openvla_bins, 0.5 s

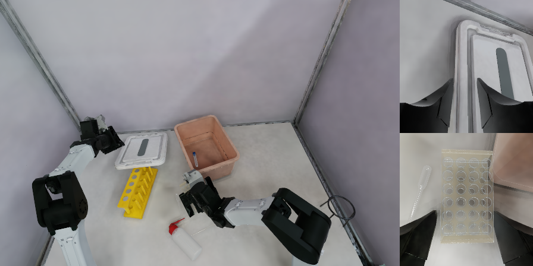R -10 270 877, -39 -7 92, 82 -47 31, 86. L -380 55 987, 7 -13 99, 90 -43 -12, 35. Camera 853, -3 -68 -73

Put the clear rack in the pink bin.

127 128 128 129 127 128 134 128 128 128 128 128 128 102
